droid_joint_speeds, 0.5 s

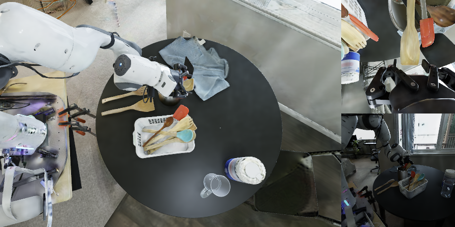R joints 2 40 6 -113 22 201 3, 759 35 241, 71 -1 -70, 26 93 25, 74. Camera 593 -284 938, 7 28 -96, 97 -23 0

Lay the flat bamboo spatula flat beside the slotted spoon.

[0.00, 0.00, 0.00, 0.00, 0.00, 0.00, 0.00, 0.16]
